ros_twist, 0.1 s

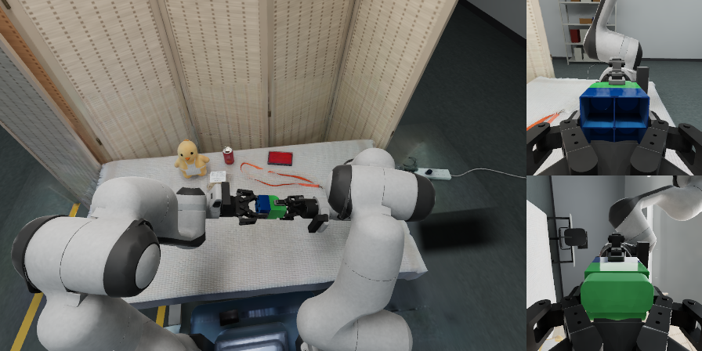R 415 -108 226, -6 96 26, 2 -26 97, 60. L 415 -63 238, 7 -96 -27, -100 -7 1, 60. Camera -100 -53 1078, 62 -2 -79, -6 -100 -2

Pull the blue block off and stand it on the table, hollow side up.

right_twist: {linear: {x: 0.000, y: 0.000, z: 0.000}, angular: {x: 0.00, y: 0.00, z: 0.00}}
right_gripper: {position: 0.020}
left_twist: {linear: {x: -0.014, y: 0.125, z: 0.034}, angular: {x: 0.00, y: 0.00, z: 0.00}}
left_gripper: {position: 0.020}
